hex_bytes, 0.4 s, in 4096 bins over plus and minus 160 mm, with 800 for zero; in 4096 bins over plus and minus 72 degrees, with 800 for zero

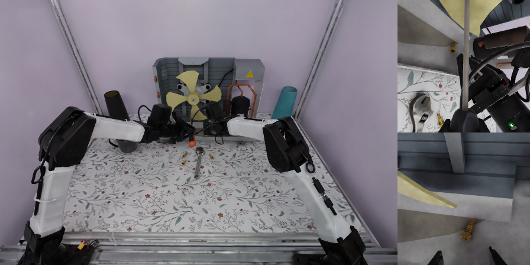R 55 591 741, -13 63 77, 99 5 12, 45. L -39 537 652, 70 47 54, 53 -84 3, 26. Camera 661, -1 64 77, 100 1 0

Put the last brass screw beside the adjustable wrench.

8088047F68008008008158098007FC800800800FFF
